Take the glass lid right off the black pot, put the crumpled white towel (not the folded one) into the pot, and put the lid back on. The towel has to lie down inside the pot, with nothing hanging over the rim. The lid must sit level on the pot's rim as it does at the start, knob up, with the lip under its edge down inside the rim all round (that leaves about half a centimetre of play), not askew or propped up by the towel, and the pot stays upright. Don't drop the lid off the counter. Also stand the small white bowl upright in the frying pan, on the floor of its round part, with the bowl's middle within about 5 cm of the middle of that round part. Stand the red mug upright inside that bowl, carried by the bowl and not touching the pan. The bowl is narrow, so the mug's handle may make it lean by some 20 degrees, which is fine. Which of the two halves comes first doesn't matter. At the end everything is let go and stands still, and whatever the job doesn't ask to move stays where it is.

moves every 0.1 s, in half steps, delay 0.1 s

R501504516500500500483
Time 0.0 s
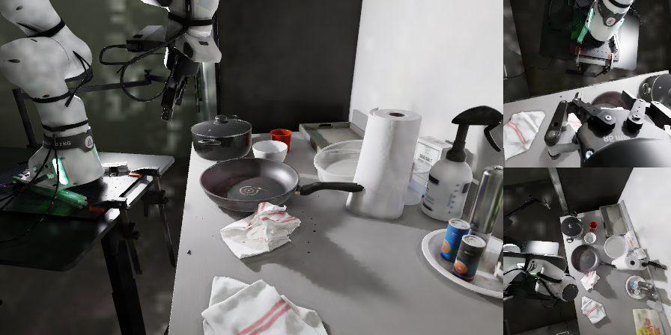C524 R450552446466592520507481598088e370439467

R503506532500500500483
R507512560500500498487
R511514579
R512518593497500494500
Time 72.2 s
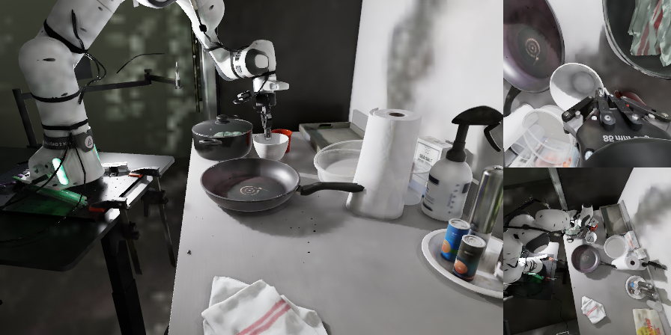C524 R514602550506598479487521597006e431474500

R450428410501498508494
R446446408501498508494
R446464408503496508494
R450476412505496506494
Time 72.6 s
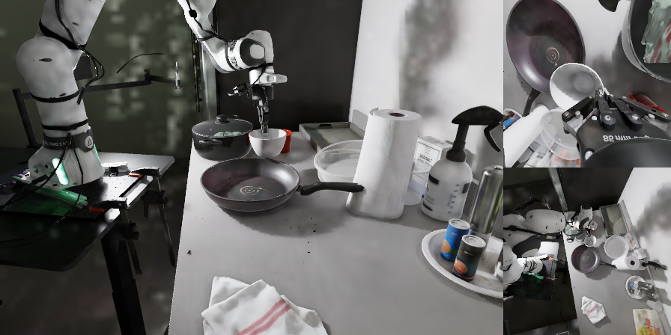C524 R510594537504597477488524596006e426465494

R454484412506496503494
R458488411506496501494
R460492411506494501494
R462496413504494502494
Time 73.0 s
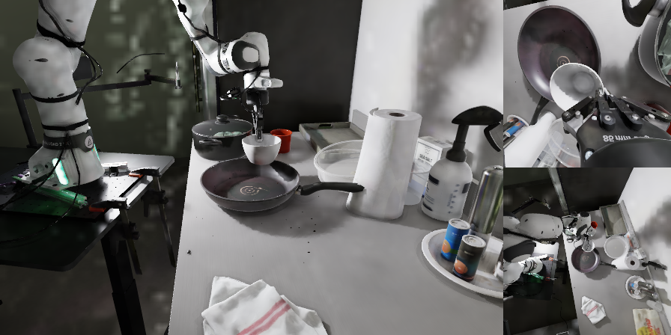C524 R504597522503597478488522597006e422460488

R465498415504494500494
R469502416502494500494
R473504418502494498494
R475506424502494498494
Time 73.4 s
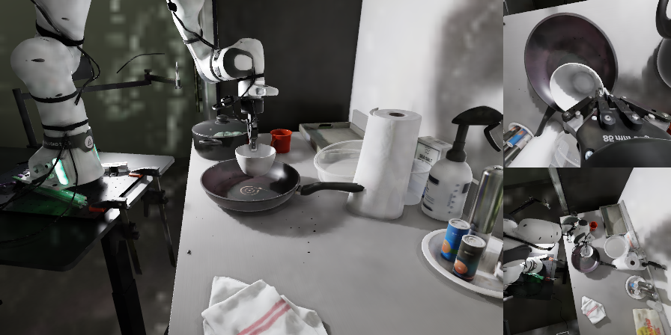C524 R499601510502598478488522597006e421458484

R483496447502492498494
R488496455502492498494
R493496462502492498494
R497490470502494498494
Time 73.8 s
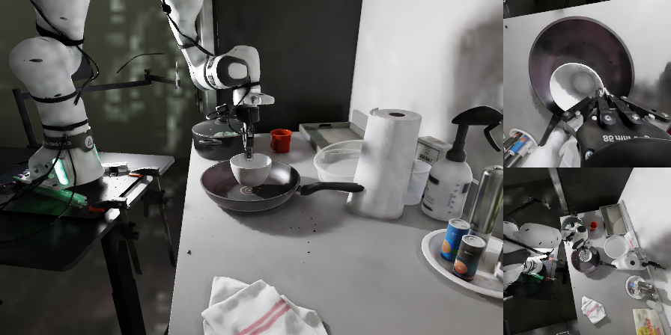C524 R496605502502598479488521597006e421457482

R498494472502494498494
R500496476502494498494
R502494482500492498494
R505498486500494498494
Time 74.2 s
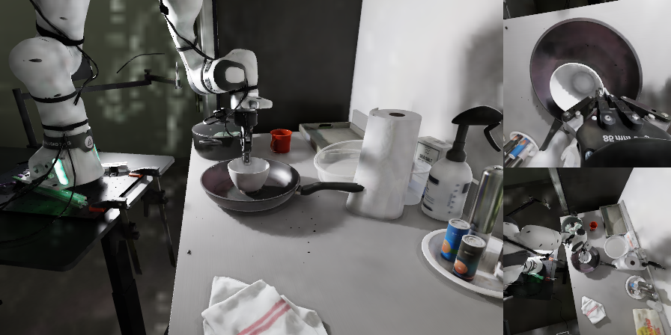C524 R494607499502598479488521597006e421457481

R507500489502494498494
R509502491
R511506493
R512508495
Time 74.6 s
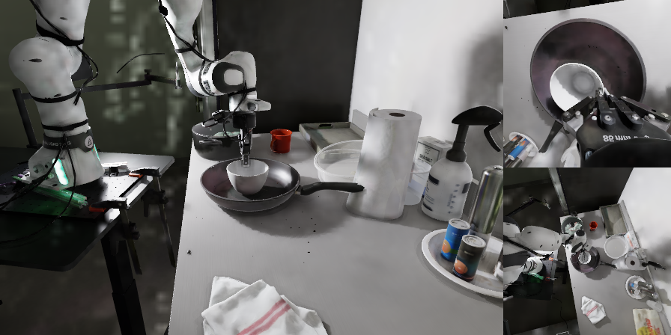C524 R494609498502598479487521597006e421458481

R514510497
R514504499
R514500499
R514500499
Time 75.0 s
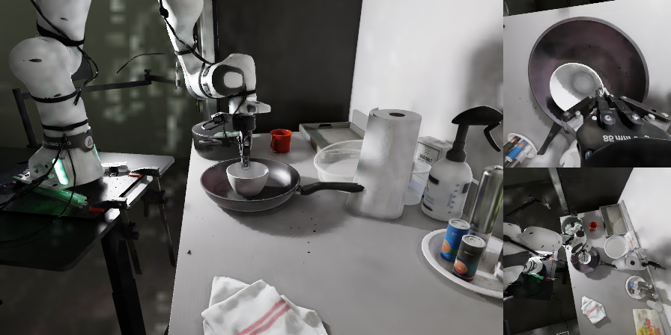C524 R494610497503598479486521597006e422458481

R514500499
R514500499
R514500499
R512500499
R512500499
R510500499
R508500499
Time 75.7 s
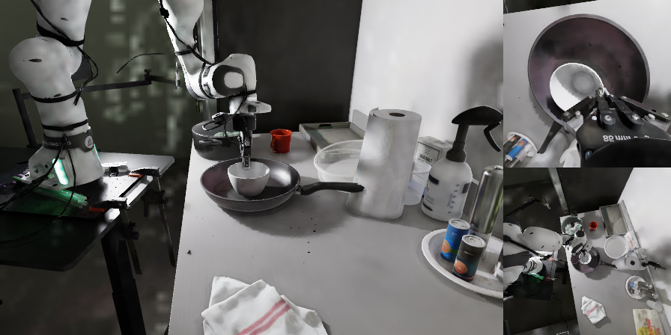C524 R495610497503598479486521597006e422458481

R504500500
hold
hold
hold
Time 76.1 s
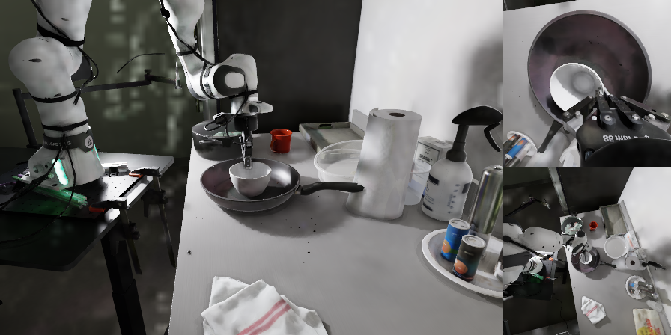C524 R496610497504598479486521597006e423459481

hold
R498500500500500502532
R498500500500500502532
R498500500500500502529
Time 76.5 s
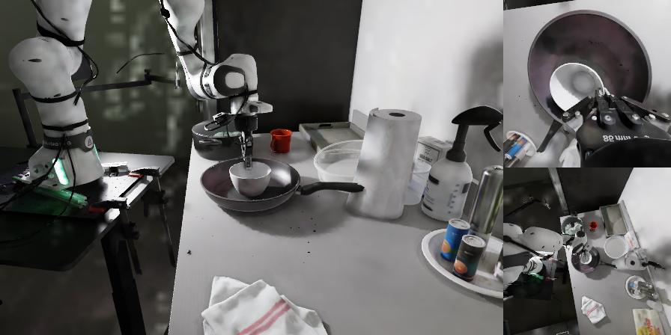C524 R496610497504598480485521597017e423459481

R494502503500502502520
R494502503500502502512
R494502503
R494500503
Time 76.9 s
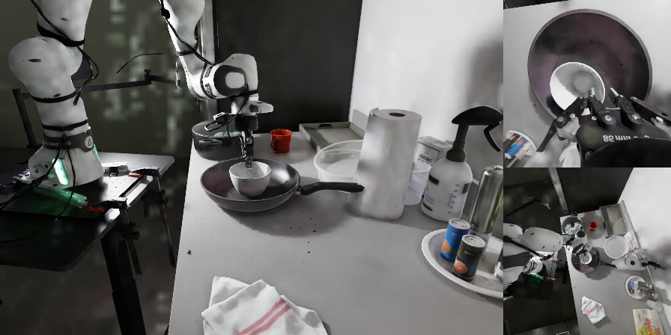C524 R496610497504598480485521597038e423459480

R496500500
hold
hold
hold
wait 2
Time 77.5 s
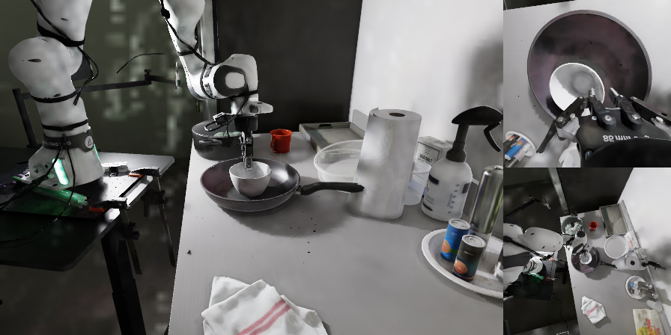C524 R495610497503598480485520597038e423459480

hold
hold
R500482504
R501466506
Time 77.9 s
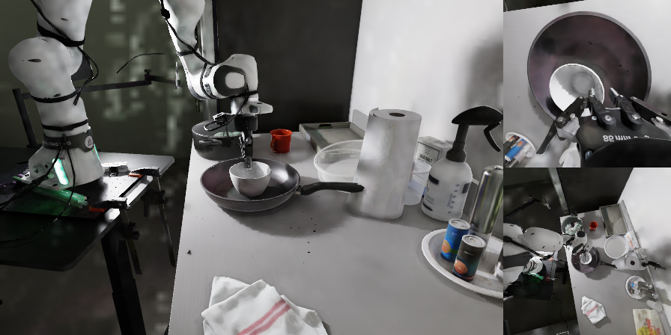C524 R495610497502598480486520597038e422458480

R507442515
R512420521500496500500
R521414534502492500500
R526416546504488500500
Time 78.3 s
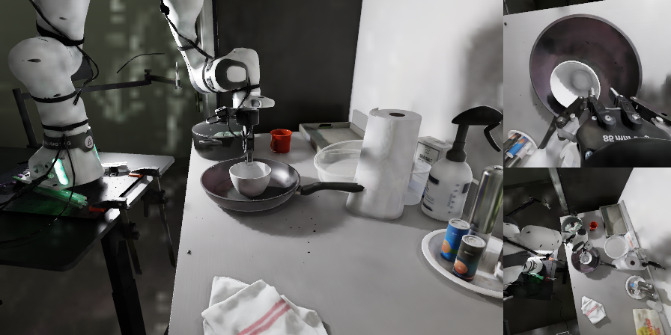C524 R497603501502598480486520597038e420457481

R533434557506488501500
R538450563506488503500
R542468569506486503500
R546480570506486503500
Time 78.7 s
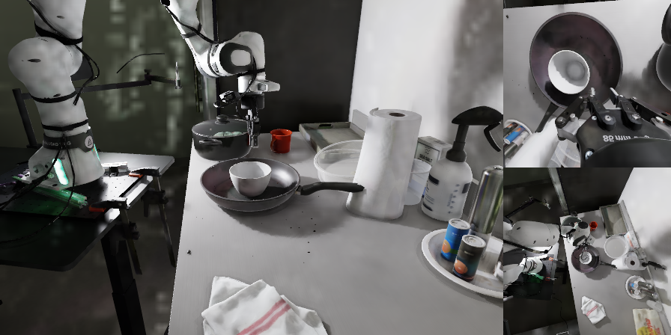C524 R502594511502599484481517597038e418455482

R551492574508486503500
R553502578508488503500
R555508582508488503500
R557512583506488503500
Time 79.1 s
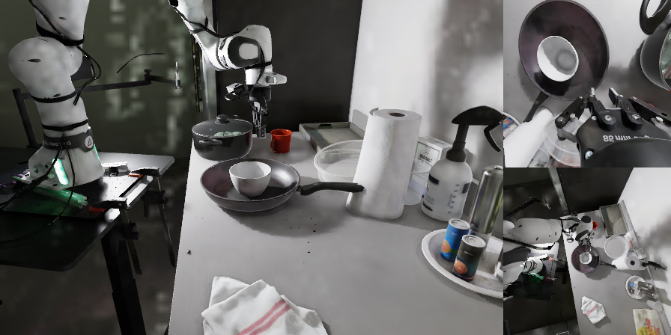C524 R508591522502599488476512596038e421458484

R557514583506486503500
R560516585506486503500
R560520585506486503500
R559522583506486503500
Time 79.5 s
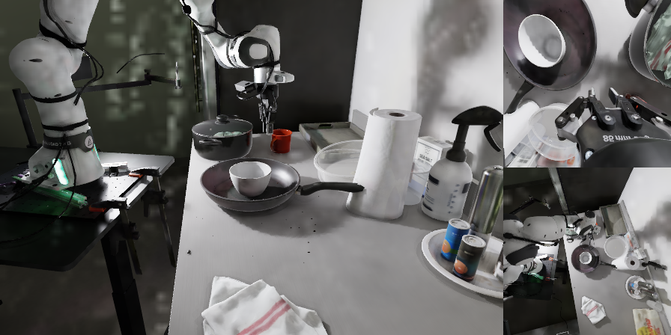C524 R515592535501600492471508595038e427464487

R559526583506488501500
R562526585508488501500
R562528585508488501500
R562530585508486501500
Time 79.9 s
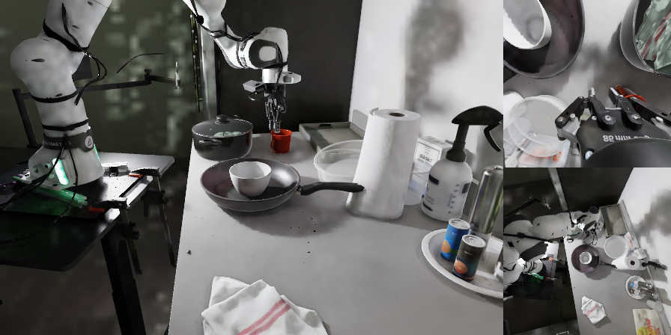C524 R521594547500600496466504594038e433472491

R547526560504490502500
R545526556502490500500
R543524553502492500500
R543522553502492500500
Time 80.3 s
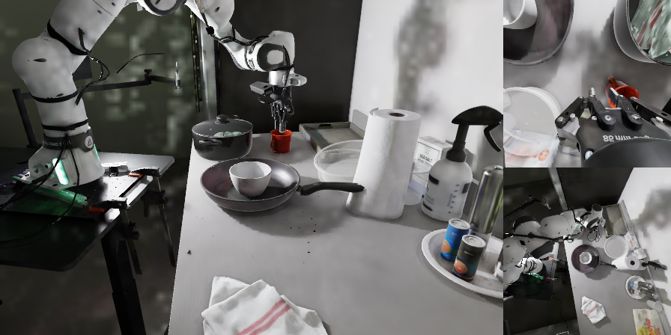C524 R527597555500600499463501593038e437480494

R534518539502492500500
R531518533502494498500
R529516530
R525514528
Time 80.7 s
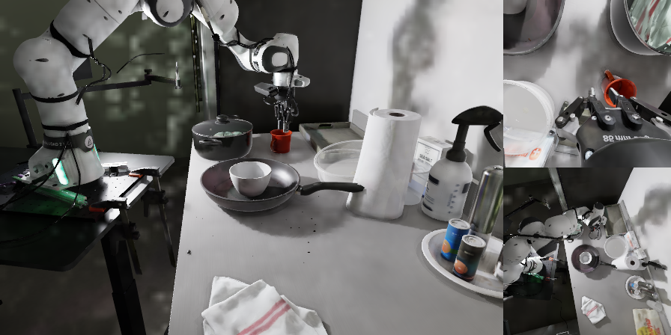C524 R530598560499600501462499592038e439486497

R522514526
R520514526
R520514524
R520512522
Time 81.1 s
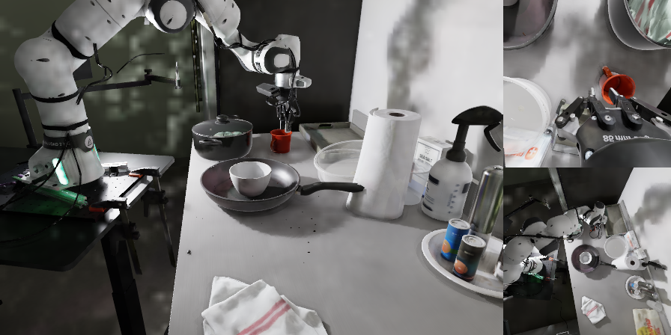C524 R532599564499600501461499592038e440490499

R520512520
R517510515
R515510511
R513508507
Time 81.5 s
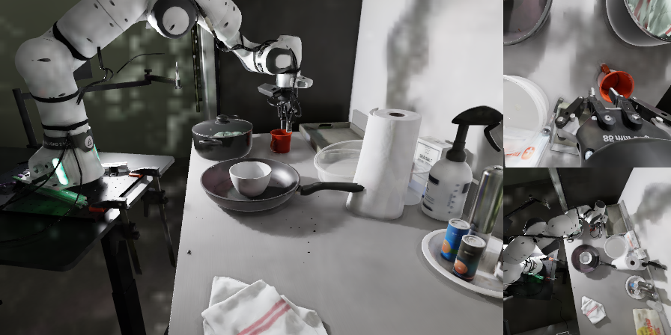C524 R533600566499600501461499592038e441492500

R510508505
R508506503
R506506503
R506506503
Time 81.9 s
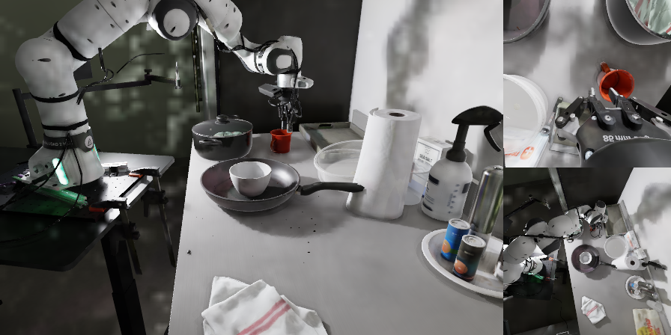C524 R534600566499600501461499592038e441493501

R506504499
R504502500
hold
hold
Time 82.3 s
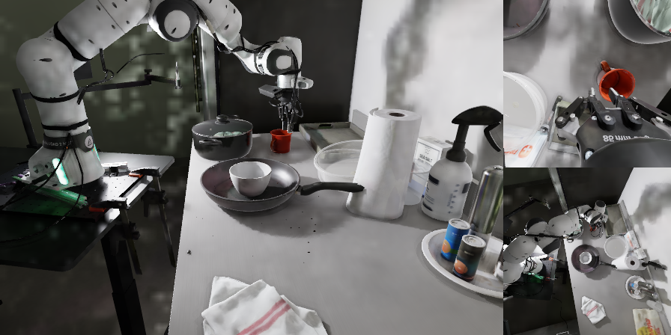C524 R534601567500600500460500592038e441494502

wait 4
R494512499
R490524499
R490526499
R492530499
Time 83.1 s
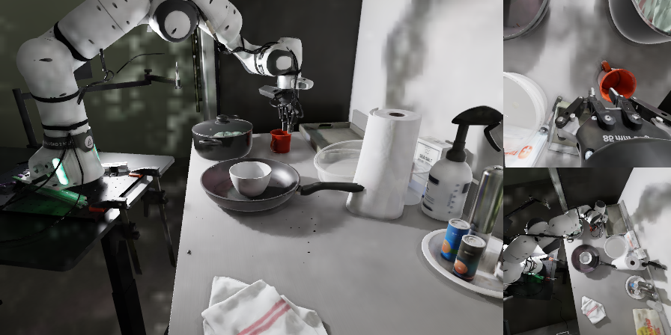C524 R534603566500600500460500592038e441495502

R494528501
R496526500
R498520502
R500518504
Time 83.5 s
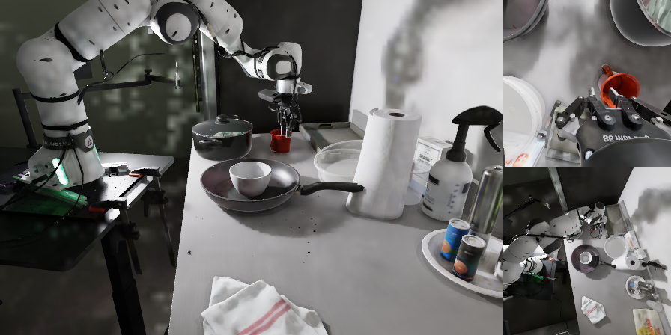C524 R533606566498600499460500592038e442496502

R502520504
R502522504
R502522504
R502518504
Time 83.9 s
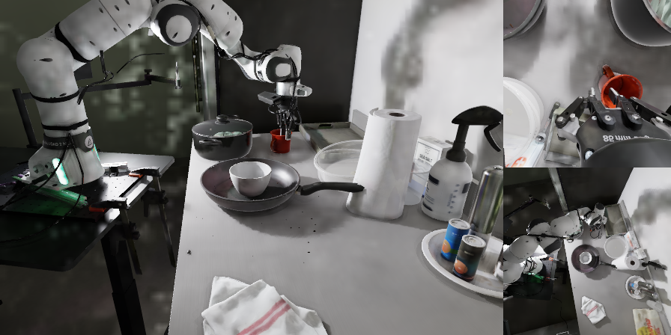C524 R532609566498600499460500592038e442498503

R505512506
R505506506
R505504506
R506502505
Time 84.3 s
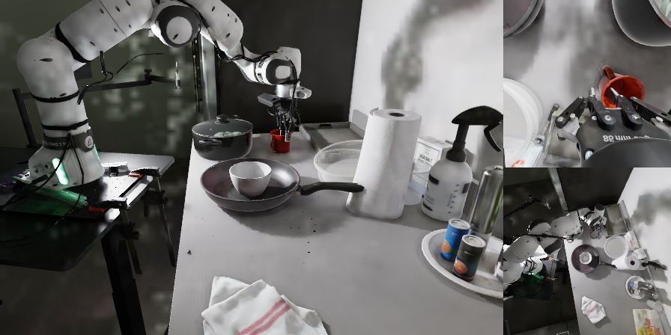C524 R532610566498600499460500592038e442498503

R506502503
R502504502
hold
hold
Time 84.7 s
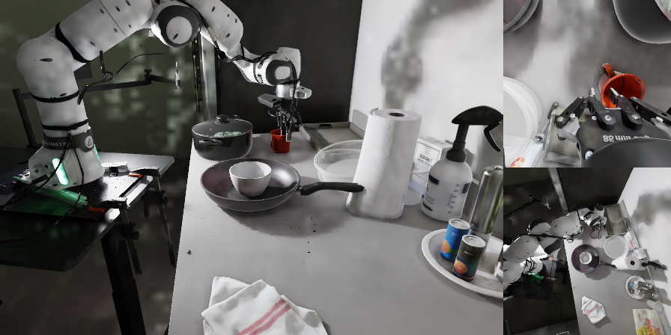C524 R533610566500600501460500591038e442498503

hold
R500496498
R500494498
R500494498
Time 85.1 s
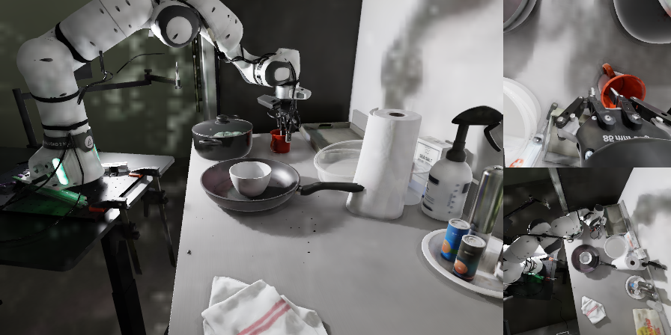C524 R533611567500600501460499592038e442498503

R500494498
R500494498
R500494498
R500496496
R498498496
R498500496
R498500496
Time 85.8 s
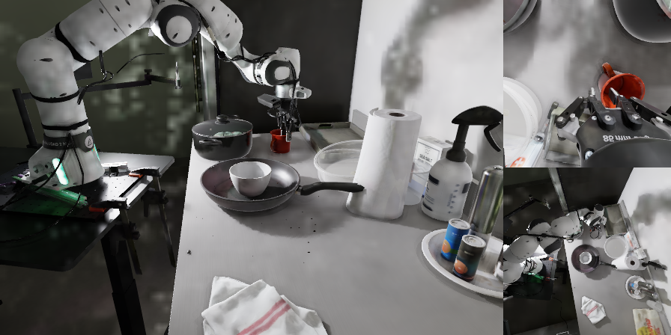C524 R533610566501600501460500592038e442498503

hold
hold
hold
R498500498498500502462
R498500498498500502462
